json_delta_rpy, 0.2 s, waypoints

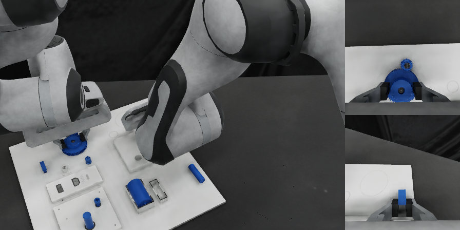R 567 21 27, 46 20 -87, 41 -91 0, 11. L 503 229 28, 0 0 -100, 36 -93 0, 39. Camera -123 48 706, 71 -7 -70, -10 -99 0

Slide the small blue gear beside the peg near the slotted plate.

{"right": {"grip": 0.08}, "left": {"position": {"x": -0.5, "y": -1.0, "z": 12.7}, "rotation": {"roll": -0.2, "pitch": 0.3, "yaw": 0.1}, "grip": 0.53}}
